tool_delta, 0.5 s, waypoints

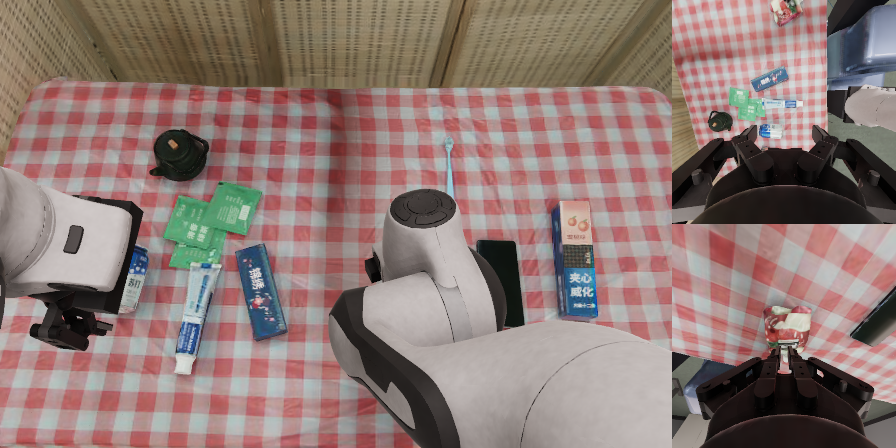R 130 774 101, 11 94 -31, 94 1 35, 13. L -244 522 133, 3 100 4, -10 4 -99, 85. Camera 846, 1 93 37, 100 -1 0

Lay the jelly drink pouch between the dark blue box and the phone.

R436507527500499501527
